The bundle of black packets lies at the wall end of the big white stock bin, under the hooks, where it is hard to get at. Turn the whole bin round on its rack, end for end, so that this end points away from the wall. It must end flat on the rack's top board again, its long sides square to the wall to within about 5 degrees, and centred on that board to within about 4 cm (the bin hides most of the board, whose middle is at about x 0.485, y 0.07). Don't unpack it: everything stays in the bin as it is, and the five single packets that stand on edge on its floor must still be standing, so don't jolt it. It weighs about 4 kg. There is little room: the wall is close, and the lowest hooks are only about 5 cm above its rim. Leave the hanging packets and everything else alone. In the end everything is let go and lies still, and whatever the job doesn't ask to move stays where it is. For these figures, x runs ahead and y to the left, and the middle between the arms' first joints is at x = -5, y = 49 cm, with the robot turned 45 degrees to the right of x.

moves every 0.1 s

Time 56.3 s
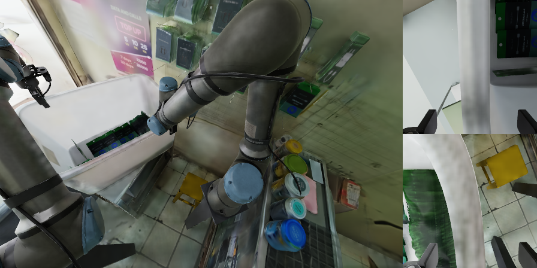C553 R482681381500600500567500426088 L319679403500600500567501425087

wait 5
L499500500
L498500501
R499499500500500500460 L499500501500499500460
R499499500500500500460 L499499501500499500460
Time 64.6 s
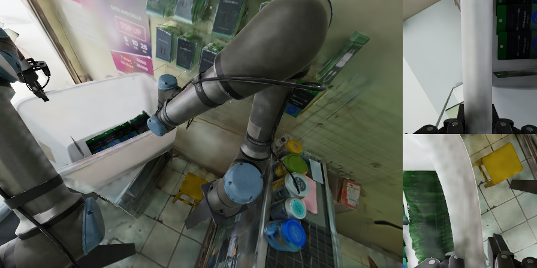C553 R483675377500600499563500423026 L320673406500600500564500423026

hold
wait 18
R500500499500501500490 L500500501
R500500498 L501500501500501501490
R500500497 L501500502
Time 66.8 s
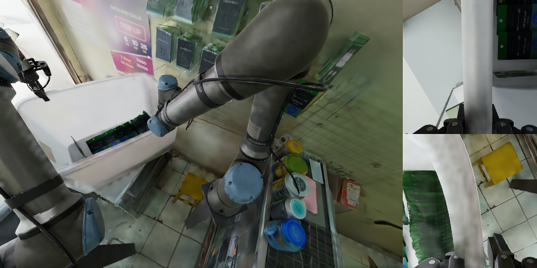C553 R483675376500600499563500422026 L321674407500600501563500423026

R500500497
R500500498500501500490 L500499501
R500500498 L501499501500501500490
R500500498 L501500502
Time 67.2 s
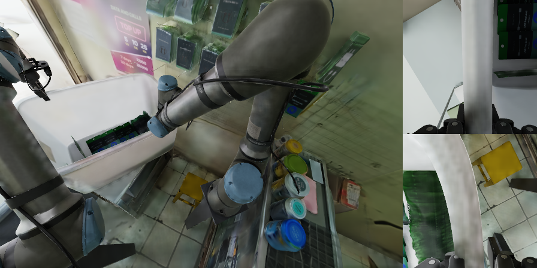C553 R483675375500600499562500422026 L321673407500600501563501422026

R500500497
R500500498500501500490 L501500501499501500490
R500500498 L501500501
R500500498 L501500501
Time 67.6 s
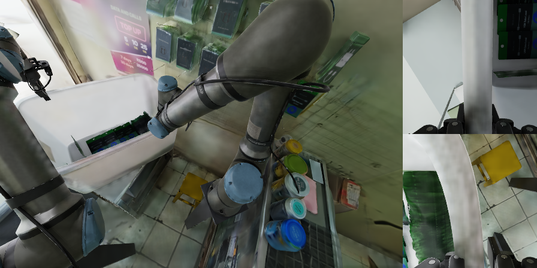C553 R483675374500600499561499421025 L321673408500600500562500421026

R500500498 L501501501
hold
hold
hold
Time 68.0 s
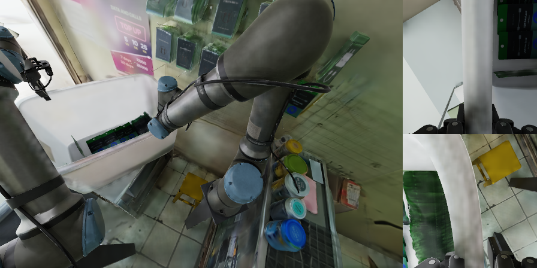C553 R483675374500600499561499421025 L321673408500600500562500421026

hold
R500500499500501500490 L501500500500501499490
R500500498 L501500501
R500500497
R500500498 L501501501
R500500498500501500490 L501500501500501500490
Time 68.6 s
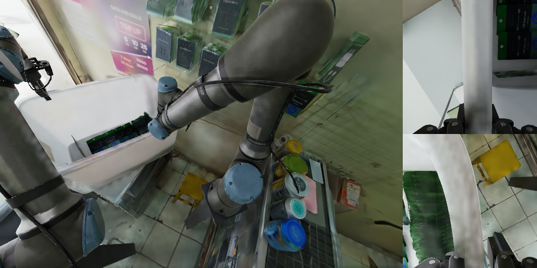C553 R483675373500600499561499420025 L322673408500600500561500421026

R500500497 L501500502
R500500497 L501500503
R500500498 L501500503
R500500498500501500490 L501500502500501500490
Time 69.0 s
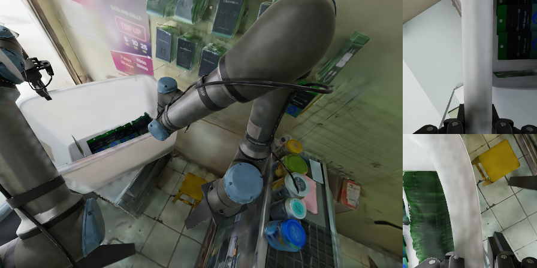C553 R483675372500600499560499420025 L322674409500600500560500420026

R500500497 L501499502
R501500497 L502499502500502500490
R501500498 L501499502
hold
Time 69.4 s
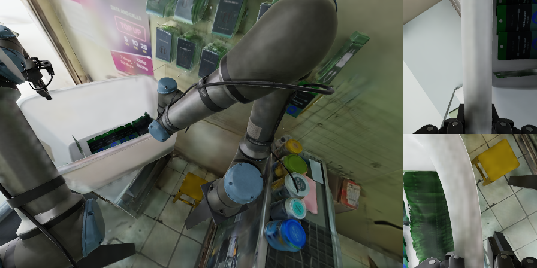C553 R483675371500600499559500419025 L322673409500600500559500420026

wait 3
R500500498500501500490 L501500501
R500500497 L501500502
R500500497 L501500502
L501500502501501500490
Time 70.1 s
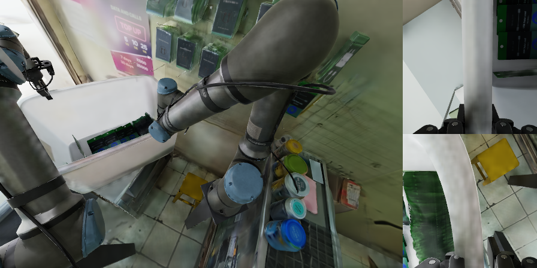C553 R483675371500600500559500419025 L323674410500600500559500419026

R500500498500501500490 L501500502
R500500497 L501500503
R500500497 L501498502500501500490
R500500498 L501498502
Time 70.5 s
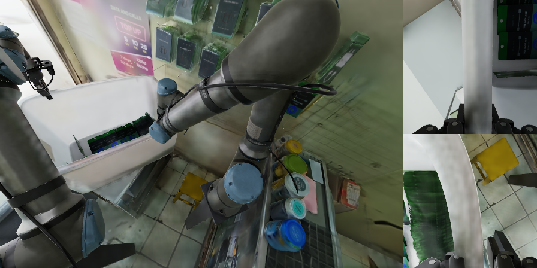C553 R483675370500600500558500418025 L323674410500600500559500419026

R500500497500501500490 L501499502
R500500497 L501500502500502500490
R501500497 L502500503
R501500498 L501500502
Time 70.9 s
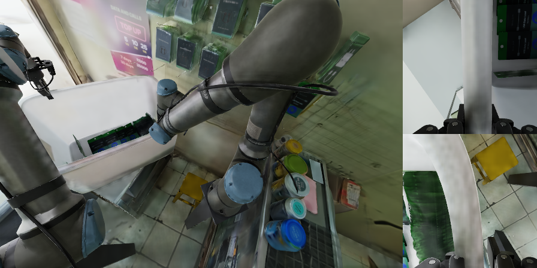C553 R483675369500600500557500418025 L323674411500600500557500418026

hold
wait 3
R500501498500501500490 L500499501
R500501497 L501499502
R500500497 L501500502500501500490
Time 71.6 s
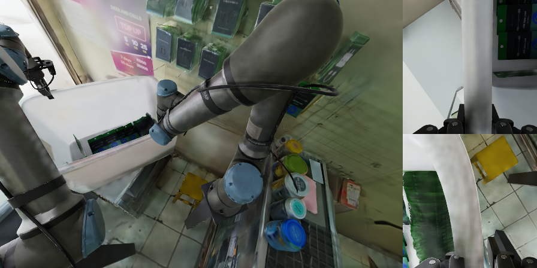C553 R483675368500600500556500417025 L324673411500600500557500418026

R500500498 L501500502
R500500498500501500490 L501500502
R500500497 L501500502
R501500497 L502500502500502500490
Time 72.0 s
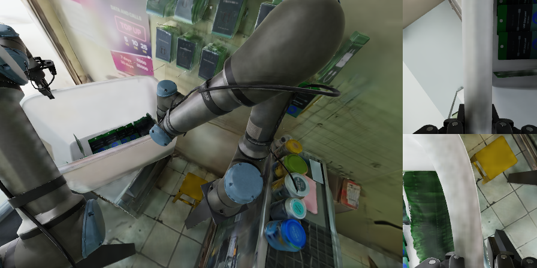C553 R483675367500600500556500417025 L324674412500600500557500418026

R500500498 L501500502
R500501498500501500490 L501499502
R500500497 L501499503
R500500497 L502499502
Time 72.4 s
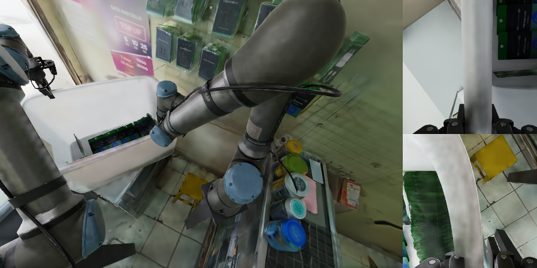C553 R483675367500600500555500417025 L324673412500600500556500417026

R500500498 L501500502
hold
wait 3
R500500498500501500490 L501499502
R501500497 L501499502500501500490
